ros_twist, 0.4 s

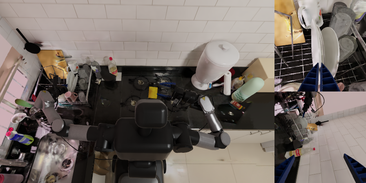R 316 -126 365, 28 96 0, 21 -6 98, 101. L 457 623 173, 77 -18 -61, -17 -98 7, 3. Camera -197 49 1271, 48 -2 -88, 0 -100 2

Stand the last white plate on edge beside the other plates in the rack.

right_twist: {linear: {x: 0.000, y: 0.000, z: 0.000}, angular: {x: 0.00, y: 0.00, z: 0.00}}
right_gripper: {position: 0.102}
left_twist: {linear: {x: -0.001, y: 0.000, z: -0.017}, angular: {x: 0.00, y: 0.00, z: 0.00}}
left_gripper: {position: 0.000}
